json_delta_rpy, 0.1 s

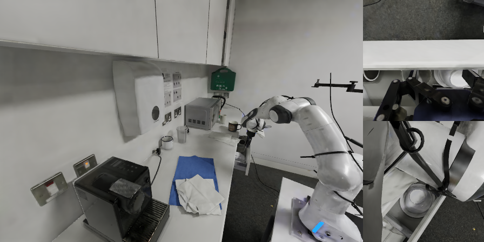R 479 -486 -85, 11 3 -99, -26 97 0, 87. Camera 228 782 606, 60 -71 -36, -76 -65 0

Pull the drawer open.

{"arm": {"position": {"x": -12.2, "y": -2.9, "z": -0.1}}}
